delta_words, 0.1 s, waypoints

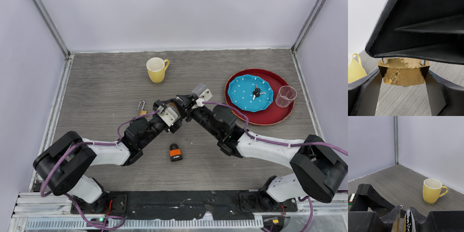R -10 719 476, -72 -8 69, 70 -4 72, 18. L -13 791 480, 70 -1 71, 67 34 -66, 67. Camera 954, -2 87 49, 100 3 0

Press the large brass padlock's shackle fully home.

R right 0 tipaway 0 close 18 L tipaway 0 close 41
